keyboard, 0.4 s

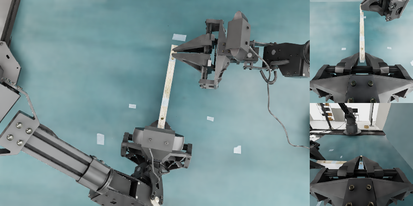R 47 611 237, -97 19 13, 13 -1 99, 6. L 10 668 76, 13 61 78, 98 1 -18, 15. Camera 703, -1 98 19, 100 1 0

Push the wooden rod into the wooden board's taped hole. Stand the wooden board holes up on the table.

R> r1 x6 L> w1 x15
